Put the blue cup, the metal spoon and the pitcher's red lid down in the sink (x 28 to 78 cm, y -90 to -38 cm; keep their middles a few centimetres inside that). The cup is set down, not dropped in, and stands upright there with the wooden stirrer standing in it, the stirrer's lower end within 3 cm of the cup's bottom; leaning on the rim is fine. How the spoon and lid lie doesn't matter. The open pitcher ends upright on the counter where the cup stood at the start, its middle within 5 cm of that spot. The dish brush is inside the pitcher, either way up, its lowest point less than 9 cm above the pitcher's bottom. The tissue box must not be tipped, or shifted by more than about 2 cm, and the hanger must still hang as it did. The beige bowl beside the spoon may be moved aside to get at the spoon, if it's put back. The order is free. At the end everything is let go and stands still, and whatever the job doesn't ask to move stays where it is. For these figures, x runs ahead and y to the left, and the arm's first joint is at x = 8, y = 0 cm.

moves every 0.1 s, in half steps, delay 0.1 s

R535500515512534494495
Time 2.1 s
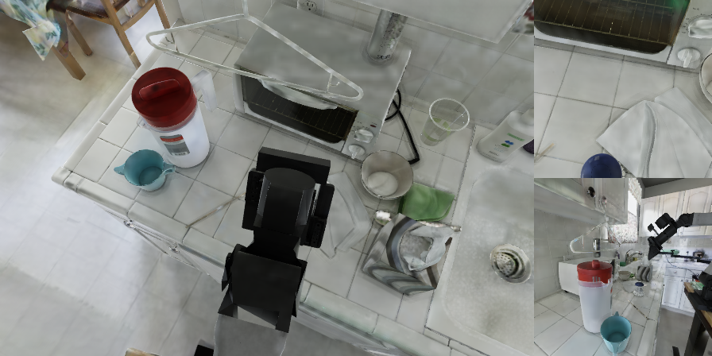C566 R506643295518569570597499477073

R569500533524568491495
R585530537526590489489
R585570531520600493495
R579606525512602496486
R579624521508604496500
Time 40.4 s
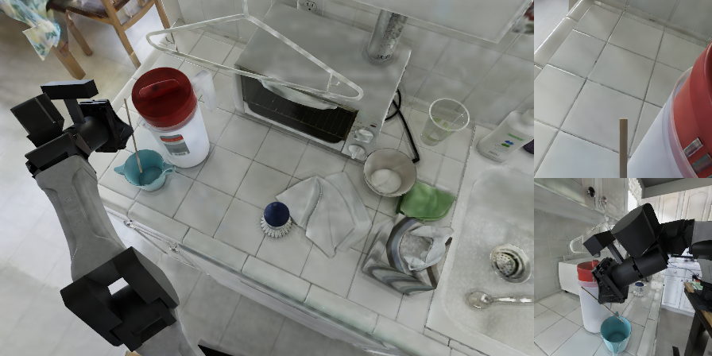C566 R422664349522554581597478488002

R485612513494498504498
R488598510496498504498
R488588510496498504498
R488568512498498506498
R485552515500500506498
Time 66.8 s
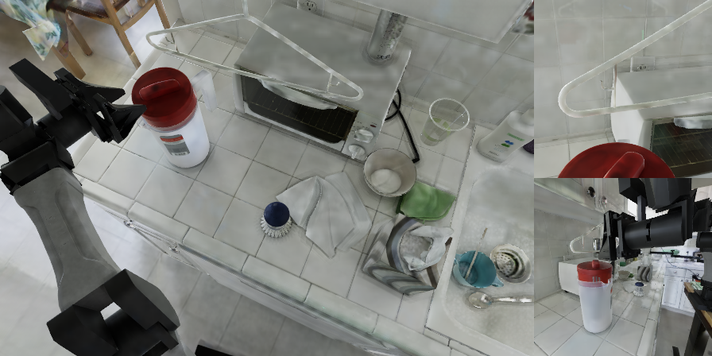C566 R435630346562511578578500438056

hold
R498506502
R498508502
R498508502
R498508502
R500510500
R498510500
R500510500
R500510500
R507512518496500498500
R517514537
R524516553498502498506
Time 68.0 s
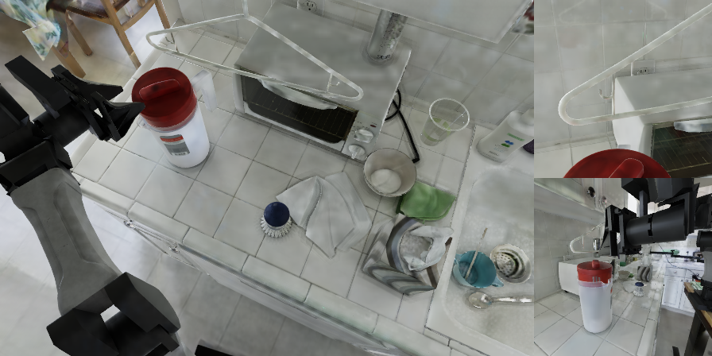C566 R435628346561510578579502438056

R531532567496504496506
R535554571494504494500
R531566567492504494500
R526564557494502494500
R520554549
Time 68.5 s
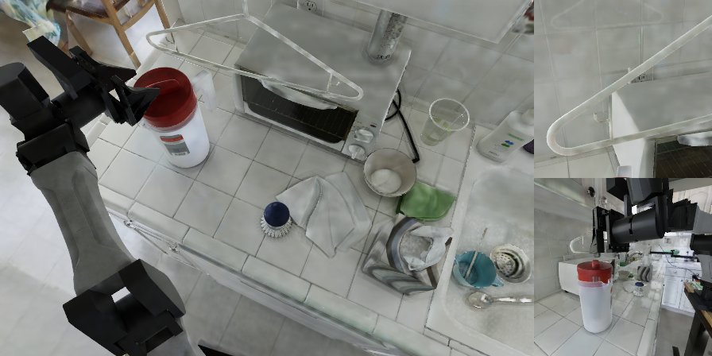C566 R442629355564510576576503436062

R515550539496500496500
R513556531494500496500
R509558524492500494500
R505558522492500494500
R503558520492500494500
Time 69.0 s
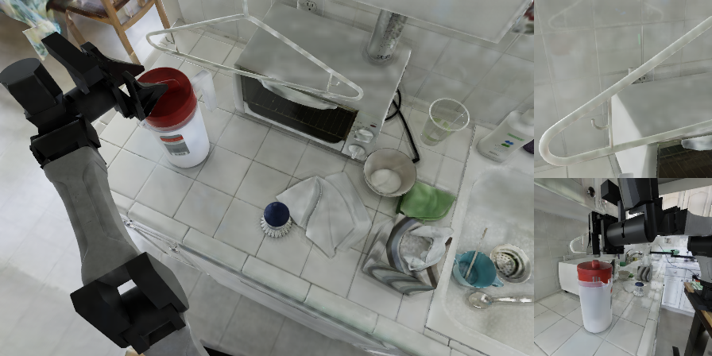C566 R444629357564510576576505436062

R503558520490500494500
R505558520490500492500
R505558518490500492500
R505554516490500494495
R504538510494500496495
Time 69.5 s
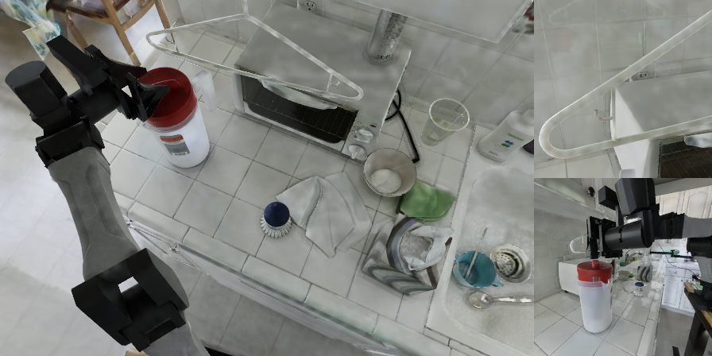C566 R444633359564510576576502436060

R502514506498500498492
R500494500502500500492
R498490498502500500492
R498490498502500502492
R498492498502500502495
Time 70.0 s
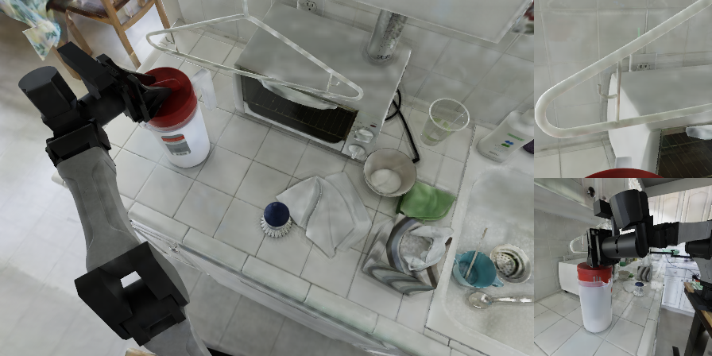C566 R445638360564511576576499436043

R498492498502500502492
R498492498502500502492
R498492498502500502492
R498492498502500502492
R500492498502500502495
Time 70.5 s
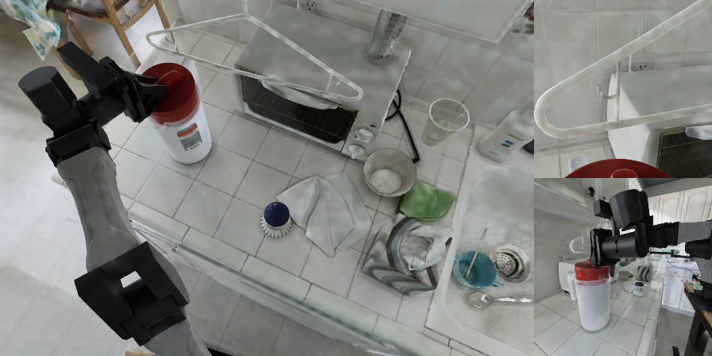C566 R445638360564511576576499436026

R500492498502500500492
R500492498502500500492
R500494498502500500495
R502494498502500500495
R502494498502500500495
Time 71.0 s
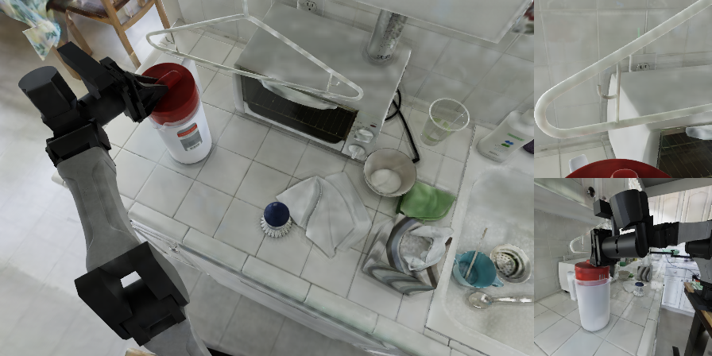C566 R445638360564511576576499436023

R502494500502500502506
R502494498
R500494498
R500494498
R500494498
R502494498
R500494498
R500496498
R500496498
R500496498
R502496498
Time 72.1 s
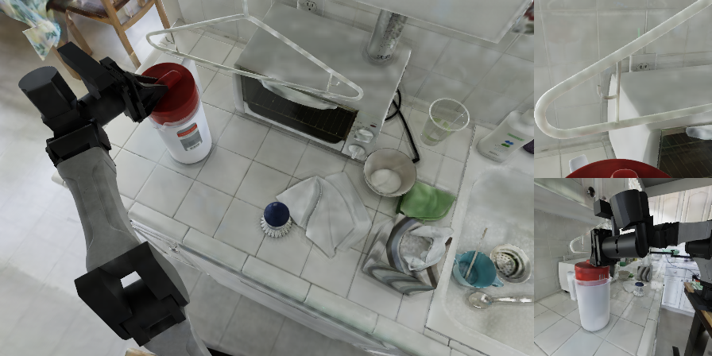C566 R445638360564511576576500436023

R502496500
R500496500
R500496500
R500496498
R500496500
hold
R500496500
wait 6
R485462485510486504490
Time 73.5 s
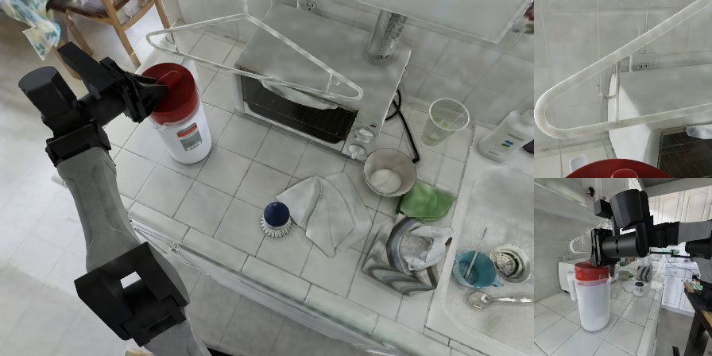C566 R445638360564511576577500436023

R467428471518472509490
R458436456518462507490
R444444454518460507490
R436466456516460505490
R435496460510460500490
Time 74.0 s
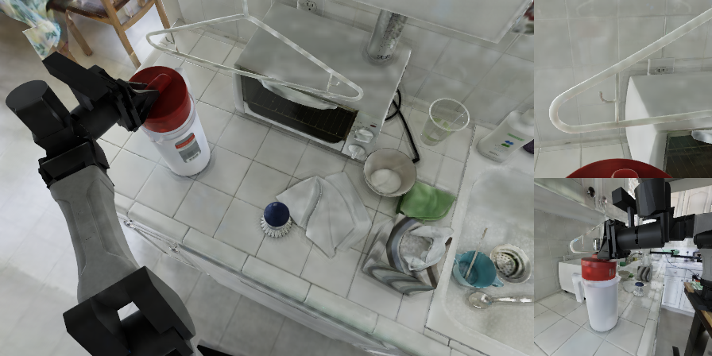C566 R441631352551511585586503448022

R441522462502462496490
R445532466500462494490
R449524466500464494490
R449512462504464496490
R447512460504464496490
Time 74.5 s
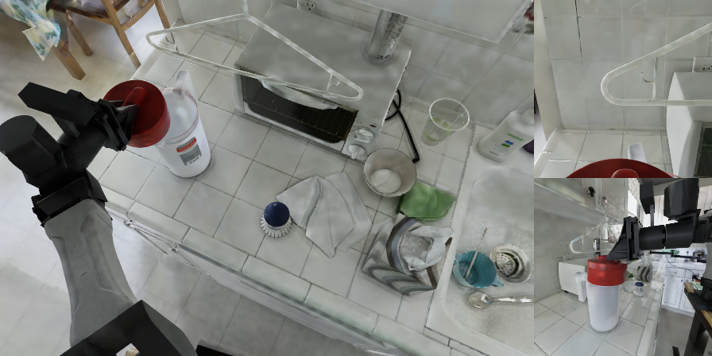C566 R432632343531511595595503469022

R447514460504464496490
R453526462500470494490
R459540464498474492490
R471540479498482492490
R480538489496488492490
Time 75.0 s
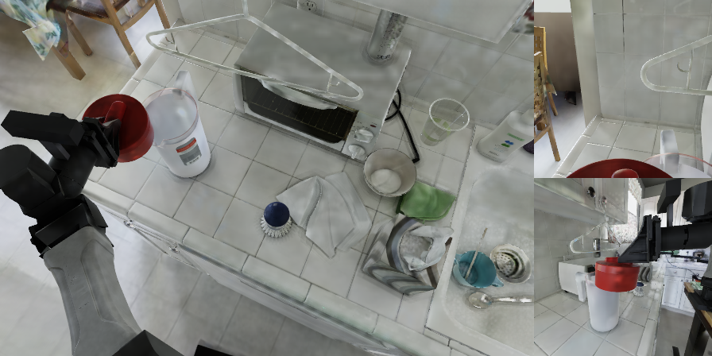C566 R426632335514510599599504486022

R486538497496492492490
R488538498496494492490
R490538498496496492490
R490538498496496494490
R492536498496496494490
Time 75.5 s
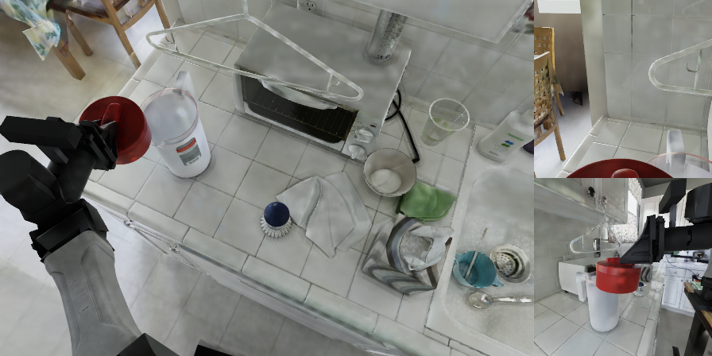C566 R425632334511509599599502488022

R492534498494498494490
R494534500492498496490
R494532500492498496490
R496532500492498496490
R496530500492498496490
R500506494496498500490
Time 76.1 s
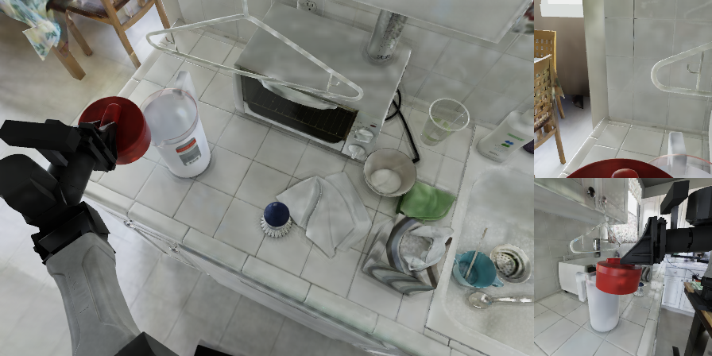C566 R424633334511507599599502489022

R504482488500498504490
R509466484504498506490
R513448480506500508490
R519424477512502512490
R527398471515502515490
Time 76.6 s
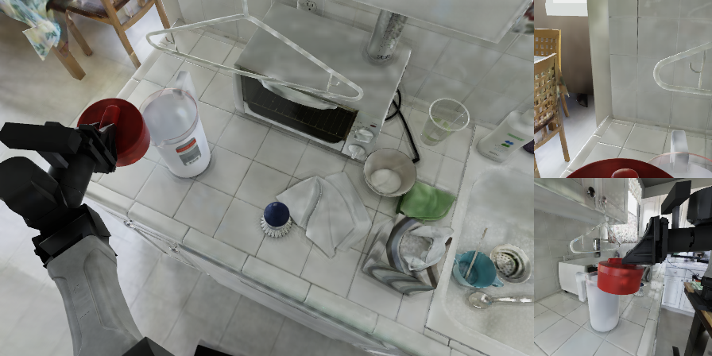C566 R424633333508508599600502491022

R537368463523504519490
R548342460529506523490
R565340462531510525490
R579354467529514523490
R613392484521524517490
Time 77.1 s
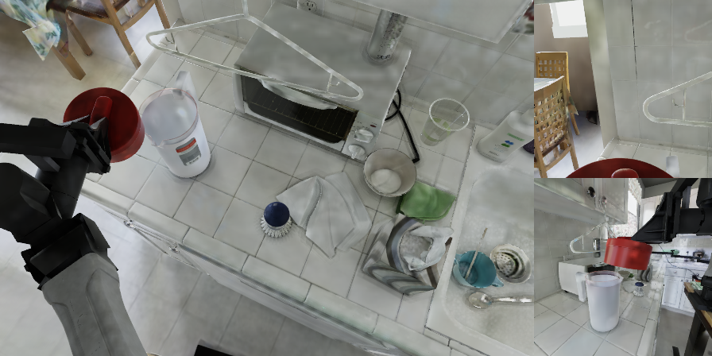C566 R428617327507501600599510493022

R642424499516532513490
R664452508506534510490
R664464504500530508490
R654478492486520505490
R649486482474512503490
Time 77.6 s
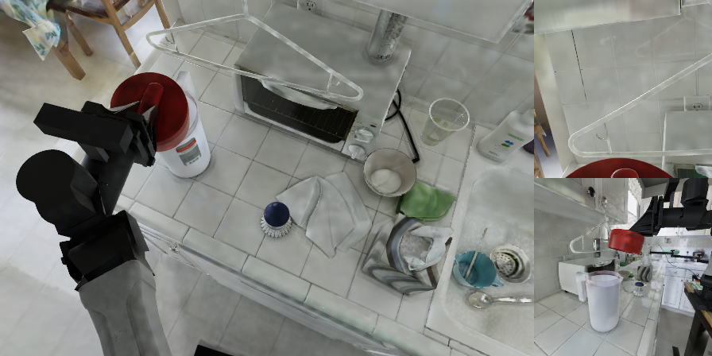C566 R453612328523500597596514477022

R645492469462506501490
R641490463456502498490
R650472456458502500490
R660464448462504501490
R670460446468508501490
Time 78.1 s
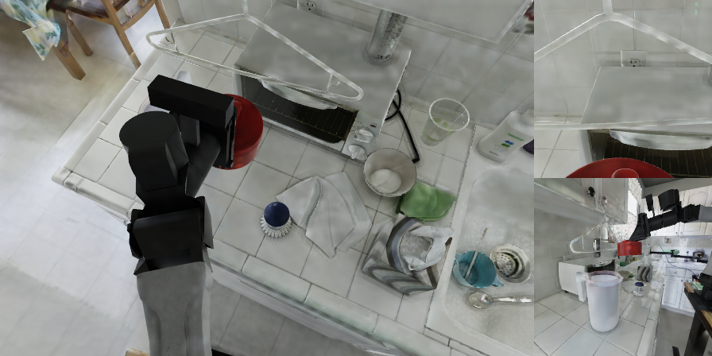C566 R484618326530529591594505467021

R672464450472508499490
R670472460476510497490
R669482470480510497490
R671484476484512495490
R673476477490514496490
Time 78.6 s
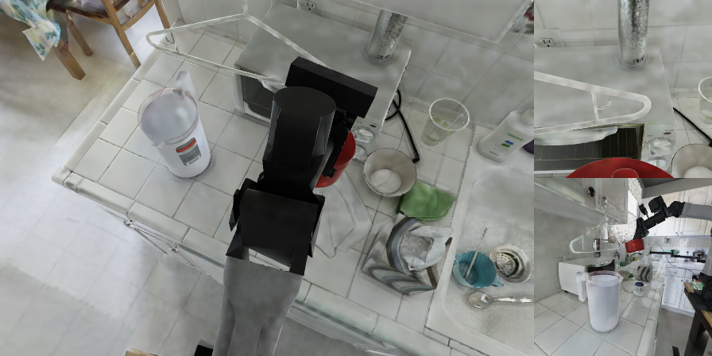C566 R522616318539546580589503455021

R675462479498518492490
R679456477502520490490
R683458475502526488490
R687462473502530488490
R697466473509540482490
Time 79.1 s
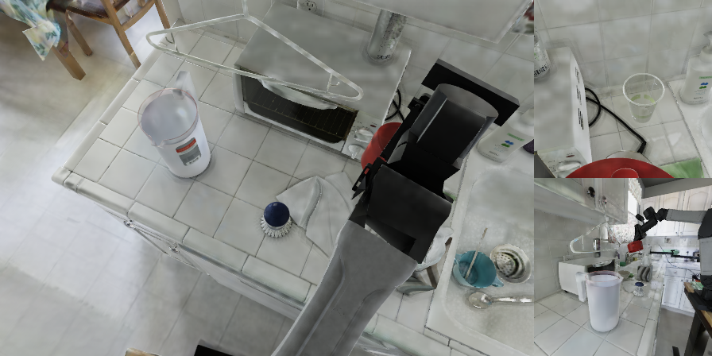C566 R558617313550552569580503440021

R703466474515548479490
R673510467511552482490
R649542464507554484490
R607548466502546488490
R587542473502540488490
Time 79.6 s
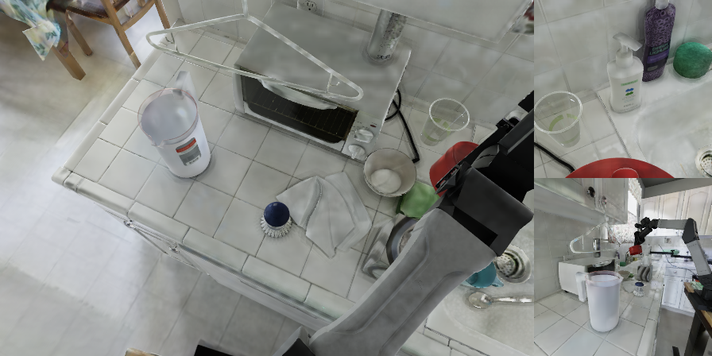C566 R588629308565553554563502422021

R569506485505528486490
R554476488509522482490
R546454492511516480490
R544446492511514478490
R540450490509514480490
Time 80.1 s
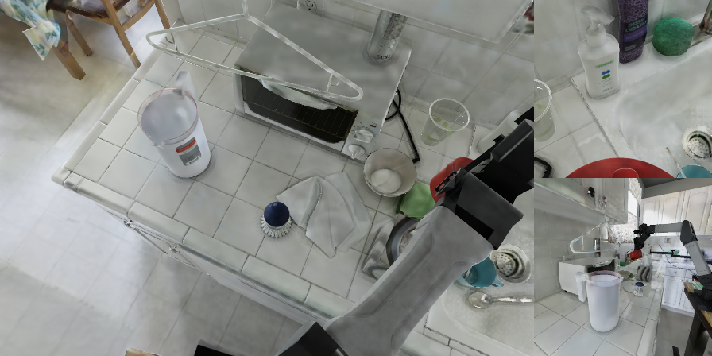C566 R592638307567557547556502417021

R540450490509514480490
R536454489509512482490
R528460493507510486490
R516468497504506490490
R506476502504502494490
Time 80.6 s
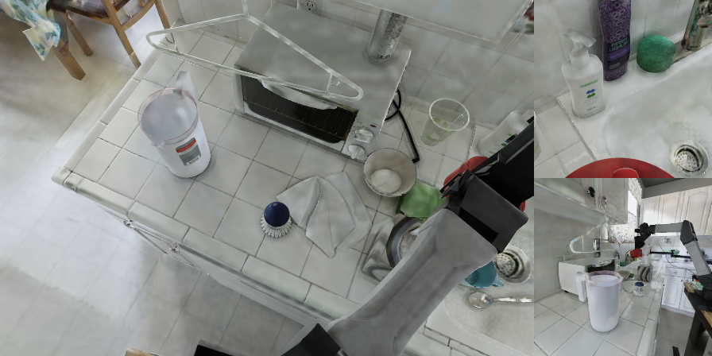C566 R596634305574551544551500414021

R500492504
R496506504
R494508502
R494506502
R494506502
R494506502
R496506502
R496506500
R496506500
R496506500
R496506500
R496506500
R496506500
R498506498
R498506498
R518522493498494502490
R537536487496490504490
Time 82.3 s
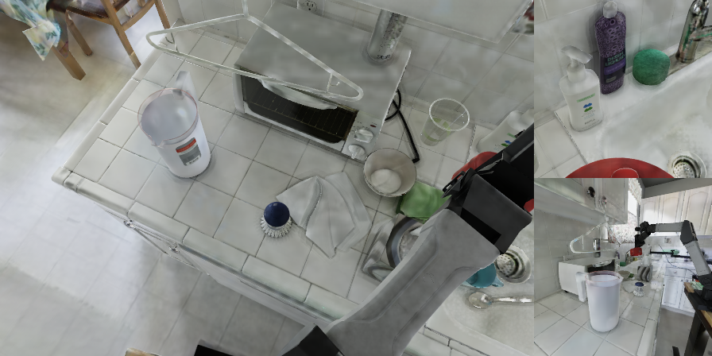C566 R598631306576548544550500414021

R579568463494494506490
R620598441492500508490
R647610427494512506490
R655600424498520500490
R639594433502532496490
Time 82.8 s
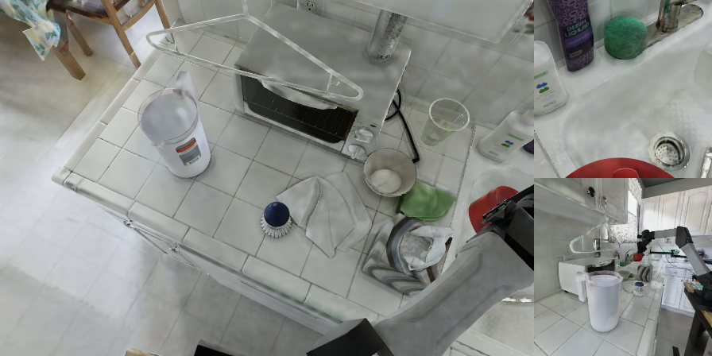C566 R615650293572558538546501411021

R622590445506540494490
R596606452506552494490
R576626453506562496490
R566638452504564494490
R564650448502564492490
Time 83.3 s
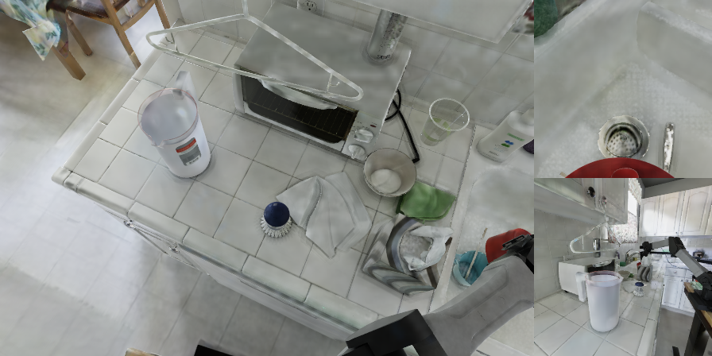C566 R633679281577562515517503401021

R580636443501554480490
R597614436499546470490
R613570412500536458490
R628524393500530450490
R626494393500524448490
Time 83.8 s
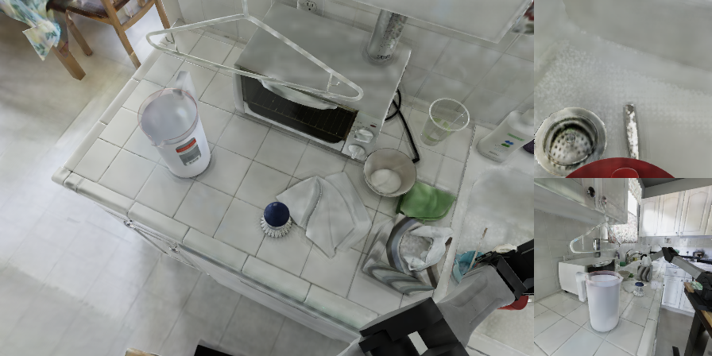C566 R642708271580560495495499400021

R618484400498520448490
R587504435498512460490
R555532466497506472490
R528546491495502482490
R516552505494500488490
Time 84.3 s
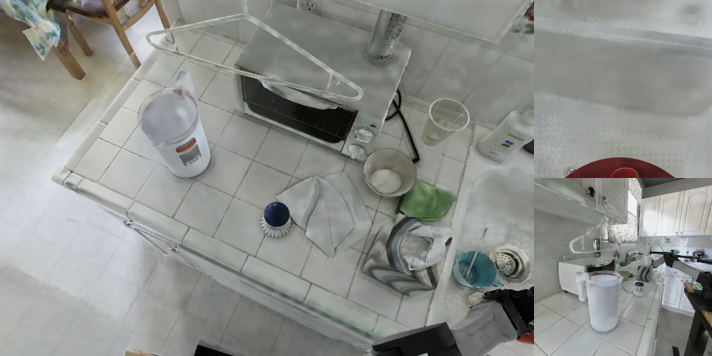C566 R658716253589544486484502401021

R512536504494500490490
R514516505496500488490
R518492507498500488490
R520476507499500486490
R520472507499500486490
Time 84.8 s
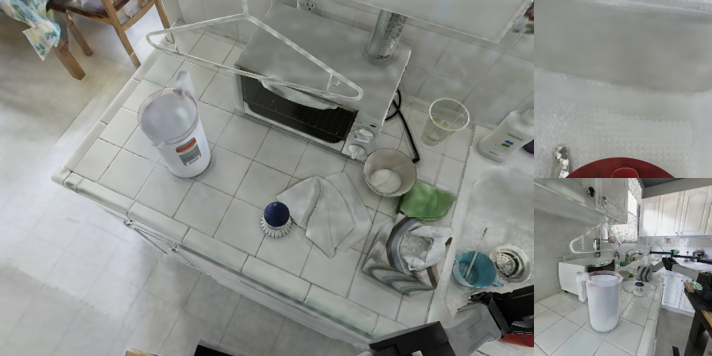C566 R657726253588545486484500401021

R514478505496500488490
R512480504496500490520
R512482504496500490520
R510484504498502490516
R506492502498502494500
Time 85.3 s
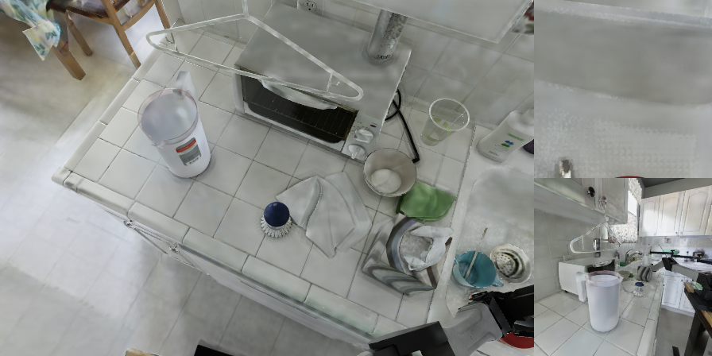C566 R659723253590541486484501401043

R500504500
R496512498
R494516496
R494516496
R496512498
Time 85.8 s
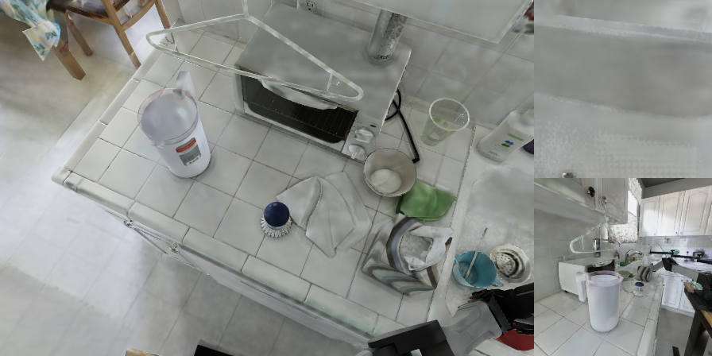C566 R660722254591538485484501401042

R496508498
R498504498
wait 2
R512440506504498494500
R525380515509498484500
R515350531512490488500
R502324546516484493500
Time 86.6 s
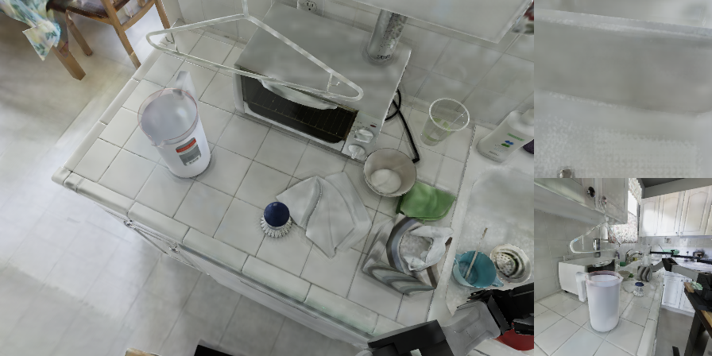C566 R660722254591539485484501401042

R453340568511472514500
R409378589509462532500
R372404601502454540500
R352424604498450542500
R356414595497452534500
